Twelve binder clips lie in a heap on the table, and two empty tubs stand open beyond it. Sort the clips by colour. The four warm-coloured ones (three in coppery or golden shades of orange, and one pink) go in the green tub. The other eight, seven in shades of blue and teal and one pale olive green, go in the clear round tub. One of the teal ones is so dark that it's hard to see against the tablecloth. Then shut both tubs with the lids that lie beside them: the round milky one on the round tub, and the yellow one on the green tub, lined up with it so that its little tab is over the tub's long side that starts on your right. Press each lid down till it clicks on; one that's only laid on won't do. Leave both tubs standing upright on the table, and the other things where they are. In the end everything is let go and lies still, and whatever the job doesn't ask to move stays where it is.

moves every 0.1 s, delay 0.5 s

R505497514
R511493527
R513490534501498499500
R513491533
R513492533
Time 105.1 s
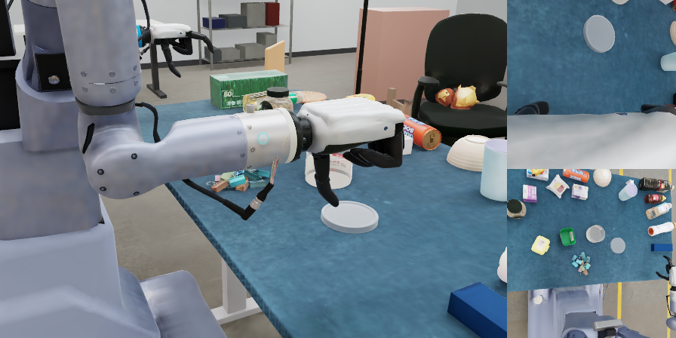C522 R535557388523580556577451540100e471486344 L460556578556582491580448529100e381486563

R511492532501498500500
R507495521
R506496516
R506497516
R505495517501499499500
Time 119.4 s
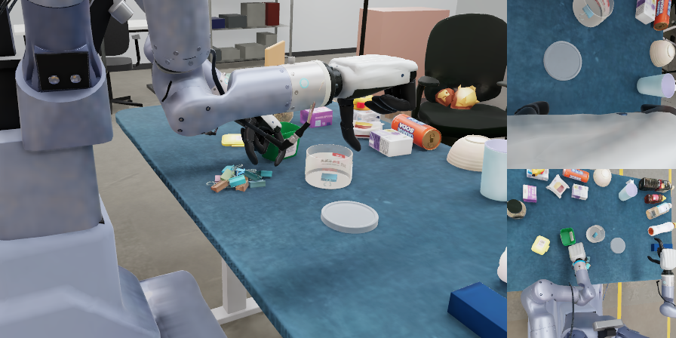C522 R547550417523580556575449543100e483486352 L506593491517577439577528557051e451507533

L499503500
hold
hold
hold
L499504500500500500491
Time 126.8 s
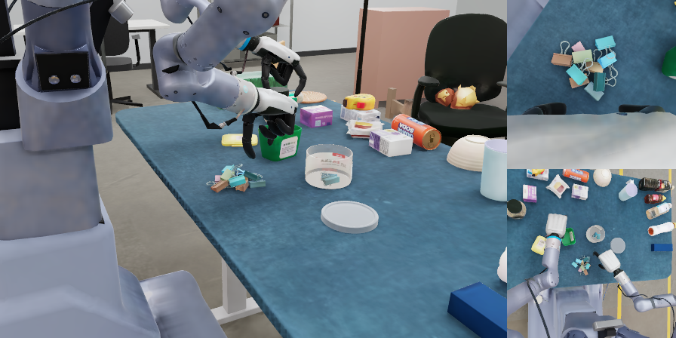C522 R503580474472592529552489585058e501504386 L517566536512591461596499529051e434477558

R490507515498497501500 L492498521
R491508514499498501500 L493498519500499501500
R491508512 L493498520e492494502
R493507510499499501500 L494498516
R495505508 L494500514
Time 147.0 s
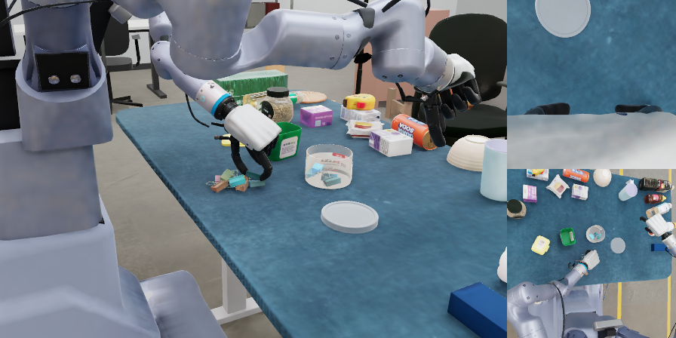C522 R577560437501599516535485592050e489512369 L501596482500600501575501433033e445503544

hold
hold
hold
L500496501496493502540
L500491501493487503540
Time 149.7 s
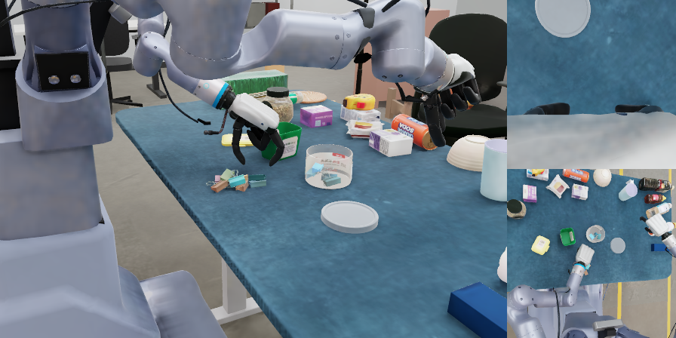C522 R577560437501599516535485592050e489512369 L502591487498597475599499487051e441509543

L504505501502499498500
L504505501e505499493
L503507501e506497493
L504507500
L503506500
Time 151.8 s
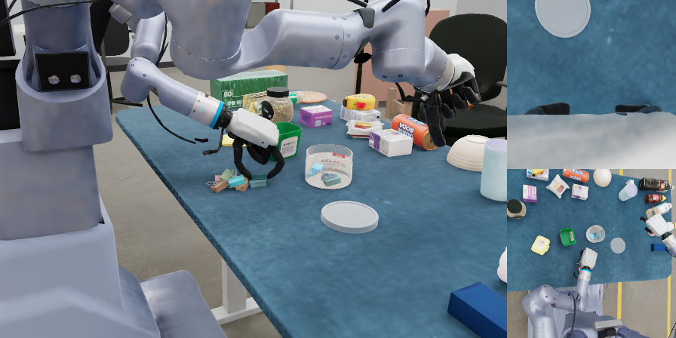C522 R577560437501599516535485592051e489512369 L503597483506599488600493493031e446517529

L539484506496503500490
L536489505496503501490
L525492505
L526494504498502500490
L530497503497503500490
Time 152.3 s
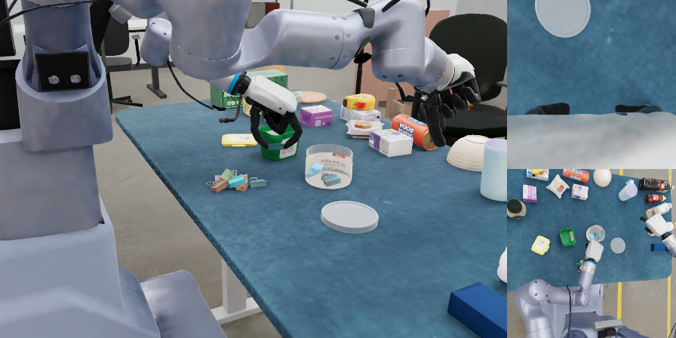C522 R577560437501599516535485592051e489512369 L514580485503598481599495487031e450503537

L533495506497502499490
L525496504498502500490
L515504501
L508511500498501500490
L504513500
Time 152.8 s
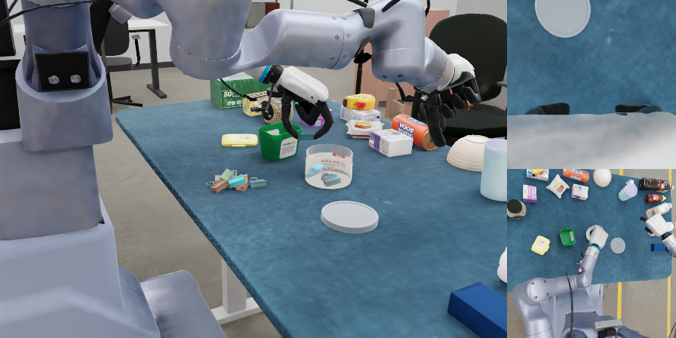C522 R577560437501599516535485592051e489512369 L529576486500597475598495482031e452496539

L504511502
L504508501
L503507500
L502507500
L502507500499500500490
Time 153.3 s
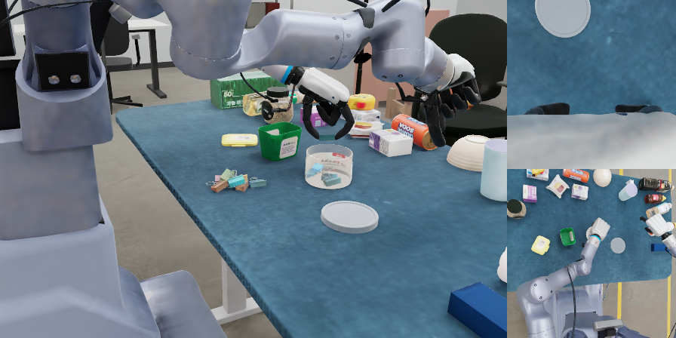C522 R577560437501599516535485592051e489512369 L538578488500596472598494480031e453497536

L502507501
L502504501
hold
hold
hold
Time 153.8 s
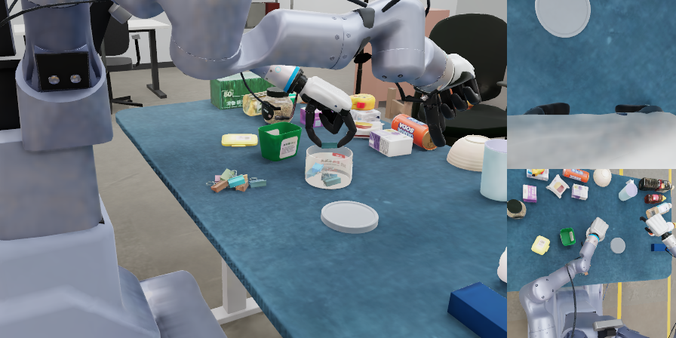C522 R577560437501599516535485592051e489512369 L540582488500596472598494479031e453501535

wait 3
R487505506502501503505 L500504500500501501531
R474509512505503506505 L500508500500501501531
R479509509503502504505 L500506500500500500516
R480508509504503504500 L499501500500500500505
R474510512506504507500 L500497501
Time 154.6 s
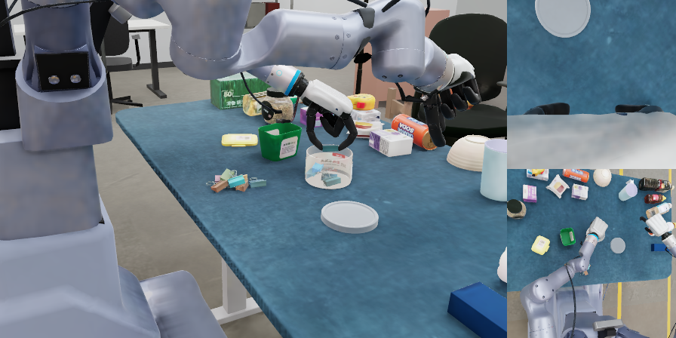C522 R577560437501599516535485592051e489512368 L540583488500596471598494480031e452503534

R479510509504502505500 L500496501
R484507507503502503500 L498484504
R482507508504503504500 L496471507
R477509510504502505500 L497463509
R487506505502502503500 L497478505
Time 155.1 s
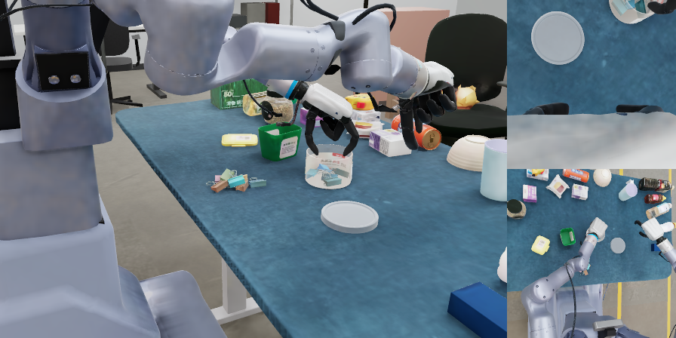C522 R566564442493597524541481589053e483515365 L540585488499596471598495479051e452504534

R483507507503503504500 L492489514501500501500
R474509512505504506500 L485493524
R467513515506503508500 L484491532
R479509510504502505500 L487494521
R479509509504503505500 L487497521500500501500e488490514
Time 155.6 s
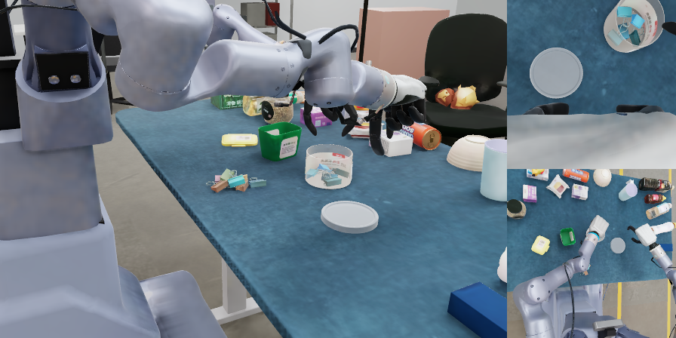C522 R556567446486594532546478586053e478518362 L539574491499596471598495479051e452494539

R473510512506505507500 L484498525500500502500e484490517
R467513515507504508500 L482500534
R479508510505502505500 L487500522
R479508510504503505500 L487499522501500501500
R473509512505504506500 L484498525
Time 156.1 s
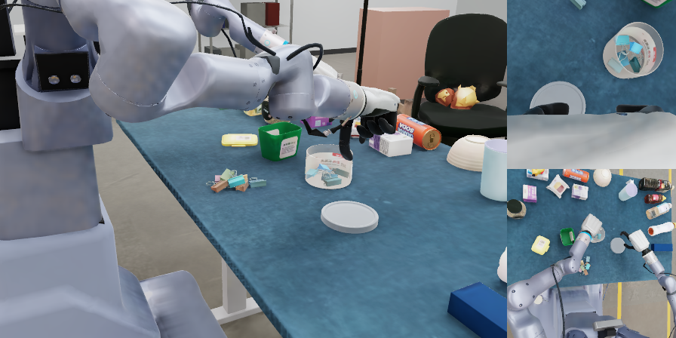C522 R545572452479589540553476581053e473520360 L533570501498596471598496479051e446489548

R466512515507504508500 L483499533
R478508510505503505500 L488500522500499501500
R479508510505503505500 L487499521e485495509
R474510512506504507500 L484498525500500501500
R467512515507504508500 L481500534
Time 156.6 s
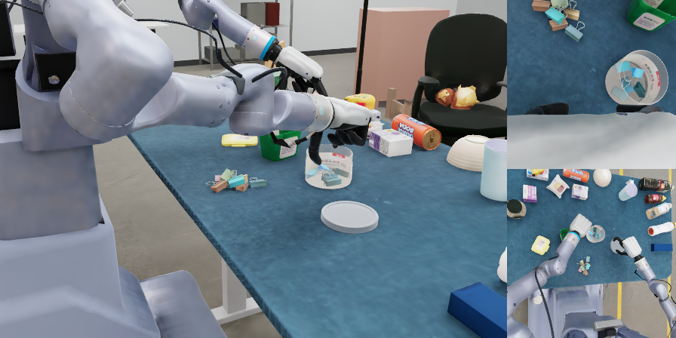C522 R532576458472582550561475575053e465525360 L526570514496596473598498479051e438486555

R479507511504503505500 L488499523501499501500
R478507511505503506500e476510511 L488499523
R474510512506504507500 L485499526500500501500
R467511517508504509500 L482500533501499502500
R478508511505503506500 L489499524
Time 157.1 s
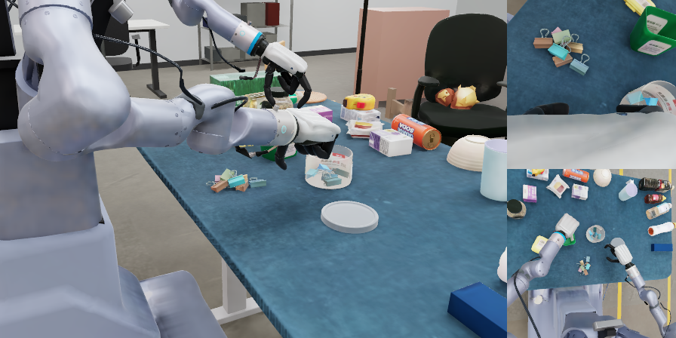C522 R518581464467572560569475568053e453532364 L518570527495596473598500480051e427485561

R479510510505503506500 L488498523
R475515511505504507500 L484498528
R472514512507502509500 L483499532500499501500
R483509508506504505500 L491499518
R491505505505505504500 L495500509
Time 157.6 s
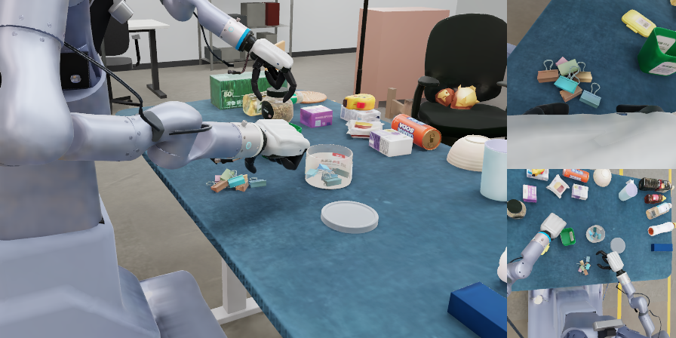C522 R505586470463562569575476561053e437538371 L511570540493596474598502481051e416486565

R493507506504504504500 L493500512
R493511504503503504500 L490500517
R495510503502501503500 L491499517500499501500
R496508502 L493499513
R497506501 L495499511
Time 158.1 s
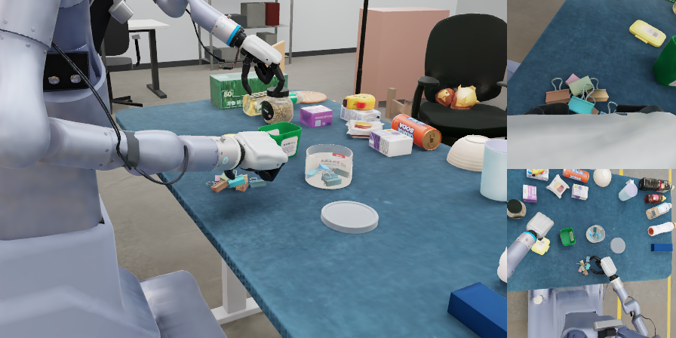C522 R496591474461556573578478558053e430539376 L505569551492596474598503481051e407488566

R498505501 L495500509
R498505501 L496500507
R498505501 L496500506
R498505501 L496499506
R498504501 L496500507501500501500
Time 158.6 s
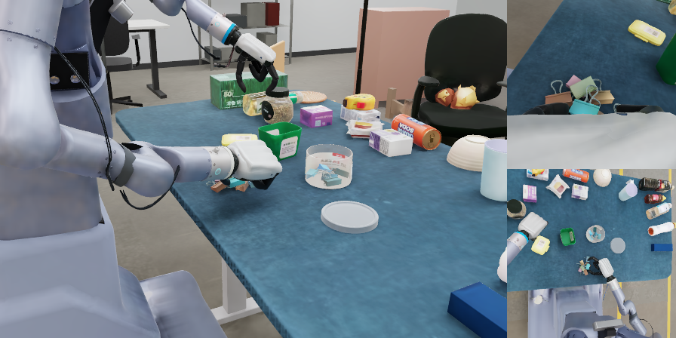C522 R494595475462552576581479555053e432540376 L501569558491596475598504481051e404490566

R498503501 L498500505
R498502501 L499500502
hold
hold
hold
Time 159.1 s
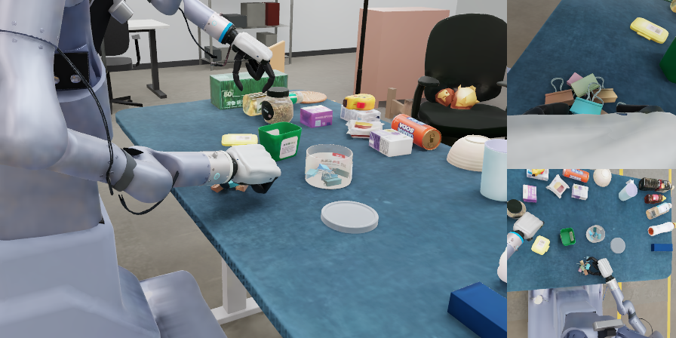C522 R493597476462552576581479555053e433540376 L499569561491596475598504481051e402490566

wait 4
R500501500500500500491
R500501500500500500491
R500501500500500500481
R500500500500500500481
R500500499500500500481
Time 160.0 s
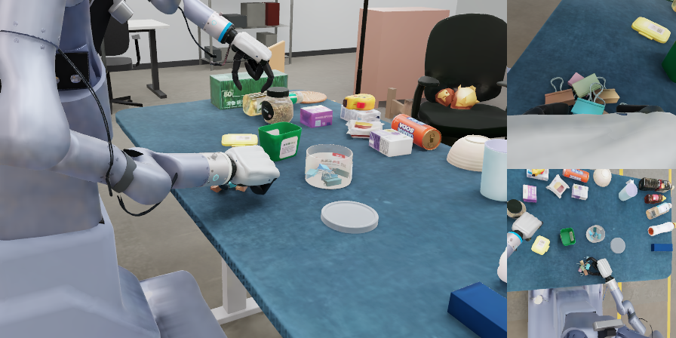C522 R493598476461552576581479555053e434540376 L499569562490596475598505481051e402490566

R500500500500500500481
R500500500500500500491
R500500500500500500491
R507478501496498497491
R513457502492495495490
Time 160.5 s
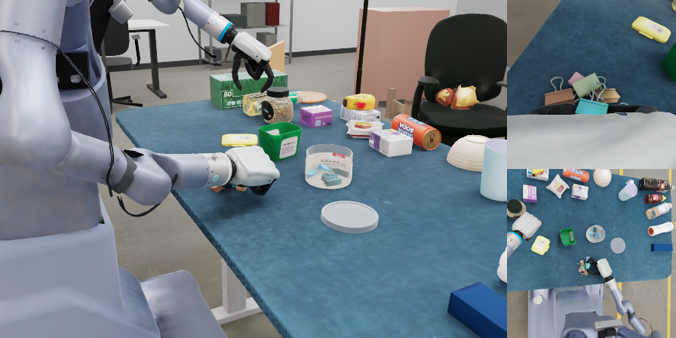C522 R493598476461552576581479555032e434540376 L499569562490596475598505481051e402490566

R526460503492495494490
R532480503491495494490
R535488504489495494490
R522492502493496495490
R523493503495496496490
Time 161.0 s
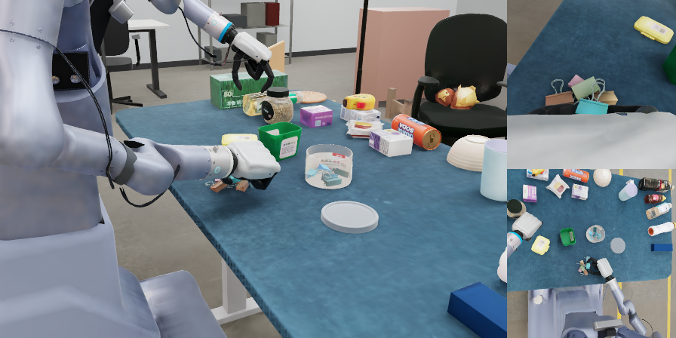C522 R494593476460556573579480558032e433540376 L499569562490596475598505481051e402490566

R531496503492495496490
R537493504491495494490
R523496502494497496490
R524497502494497496490e541485497
R531497504492495496490e555477498
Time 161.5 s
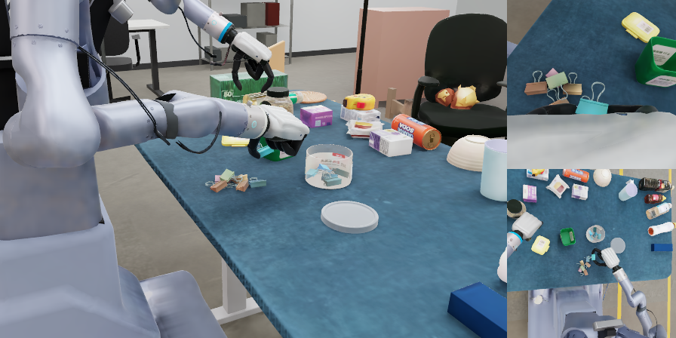C522 R507583478460568561571482568032e445541377 L499569562490596475598505481051e402490566

R538495503489493492490
R524495502494496496490
R525496502495497496490
R529498503493496496490
R531496504493495495490e538468510
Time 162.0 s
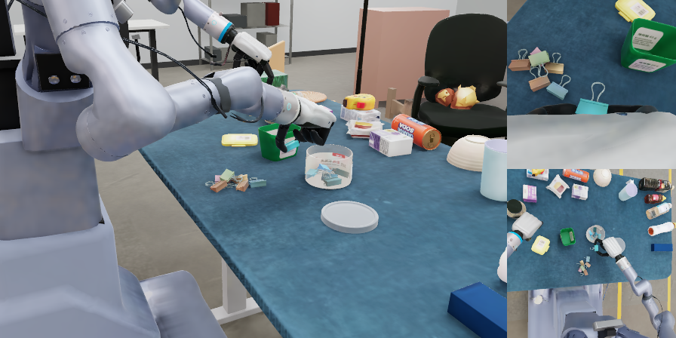C522 R521581481460577549565486574032e465537378 L499569562490596475598505481051e402490566

R525497503494496495490e531470510
R514499501496498497490
R509505500497498498490
R508510500
R509510500498499499490
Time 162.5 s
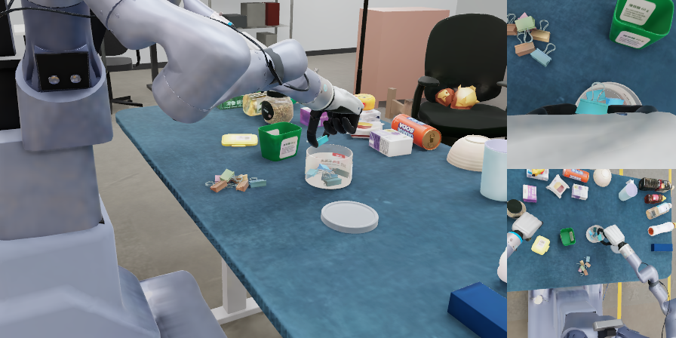C522 R535579482463586536558491581032e485526381 L499569562490596475598505481051e402490566

R506508501
R505506501499499499490
R505506500
R505506501499499499490
R505506501
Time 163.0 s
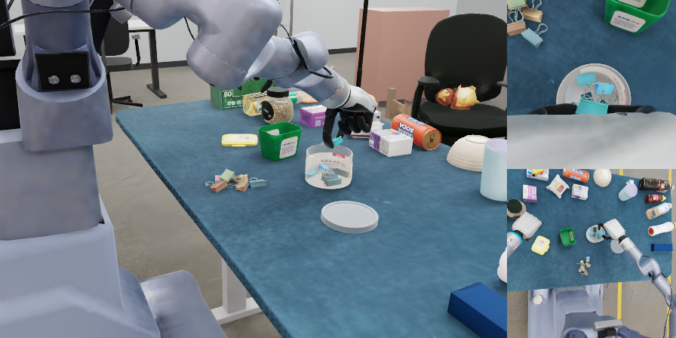C522 R542581483465589530554493584032e493518384 L499569562490596475598505481051e402490566

R503505501
R501502501
hold
hold
hold
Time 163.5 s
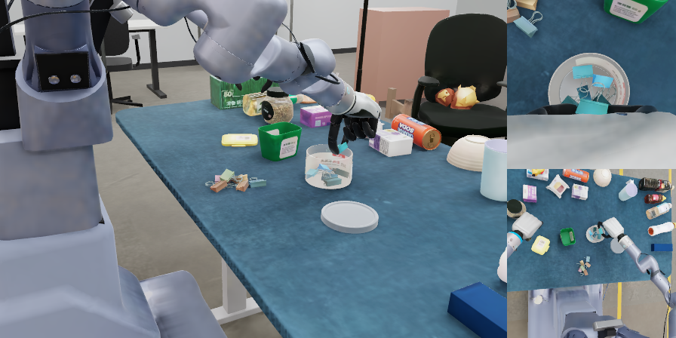C522 R545584483466590528553494584032e494517387 L499569562490596475598505481051e402490566

hold
R500501500499500499529
R500501500499500499529
R500498500500500500516
R501496499500500500505
R488482497500497499500
R474469496500495499500
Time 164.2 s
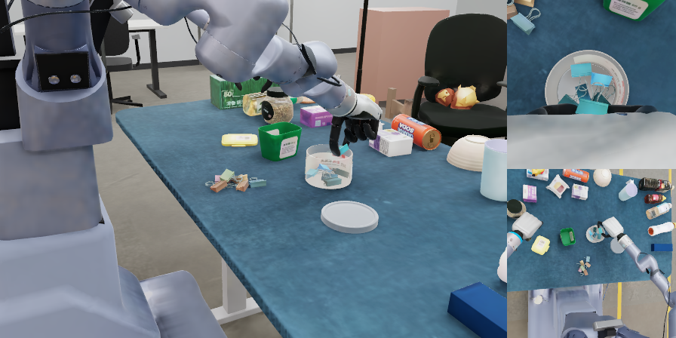C522 R545585484466590527553494585034e495517388 L499569562490596475598505481051e402490566

R468482495500495499500
R468501493500496498500
R466510492499496499500
R478505496500497499500e490507491
R478507496500497499500
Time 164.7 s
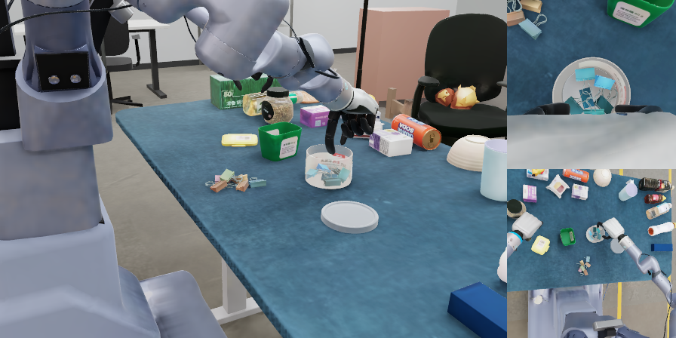C522 R542580483466590526551494586050e494516385 L499569562490596475598505481052e402490566

R472510494500496498500
R464512495500495499500
R477507497500497499500
R478506497500497499500
R472509494500496499500
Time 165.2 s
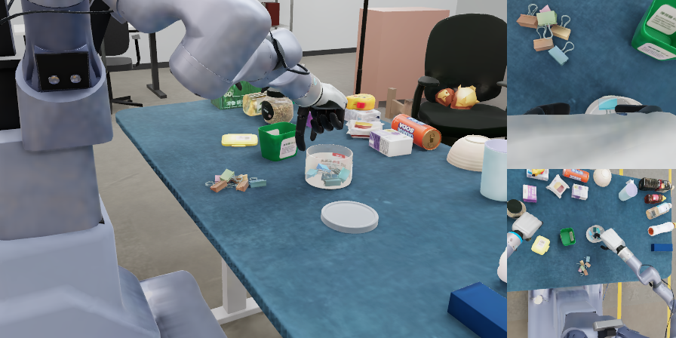C522 R527579481465591524544493589050e488519377 L499569562490596475598505481052e402490566

R465511494500495500500
R477507497
R480510498501497499500
R480514497500497498500
R479516496500497499500
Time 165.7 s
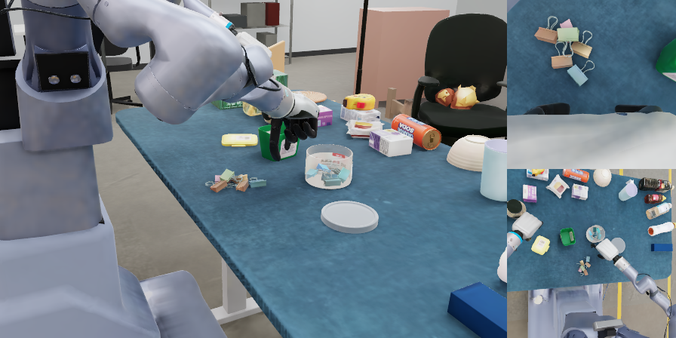C522 R513584478466591522538492592050e480525372 L499569562490596475598505481052e402490566

R484513497
R490509497500498500500
R495508499e498501500
R499510499
R500511499
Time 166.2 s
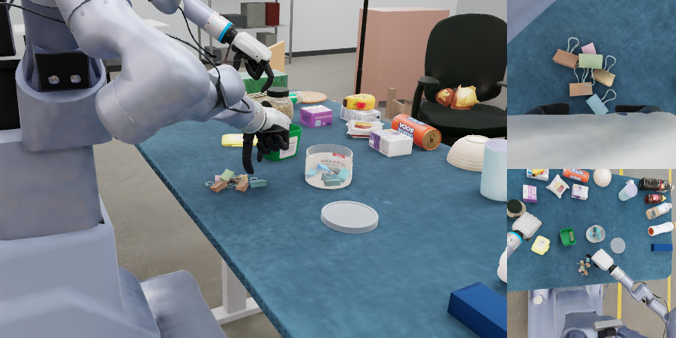C522 R500590476465592520531492595050e472529369 L499569562490596475598505481052e402490566

R500509500
R500507500
R500507500
R500508499
R500507499
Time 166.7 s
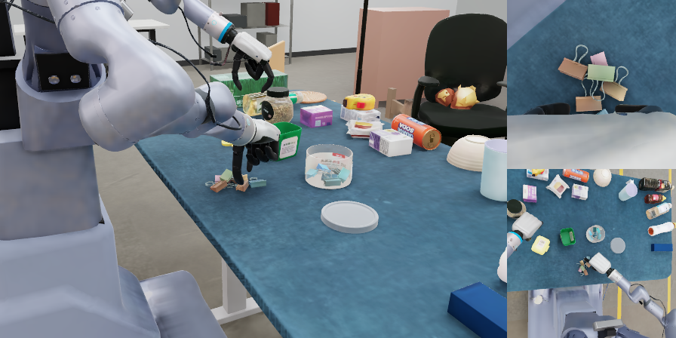C522 R496595475465592519529491595050e468531369 L499569562490596475598505481052e402490566

R500503500
hold
hold
hold
R501502499499500499491
